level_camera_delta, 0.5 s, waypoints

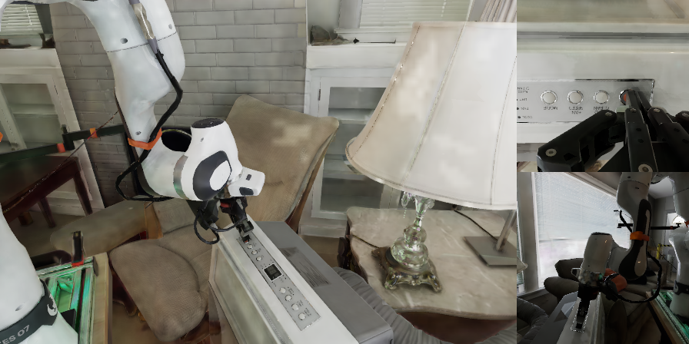R -50 523 643, 17 98 13, -47 -3 88, 0. Camera 793, -1 46 89, 100 2 0

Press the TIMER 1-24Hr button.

R521466439499501502499
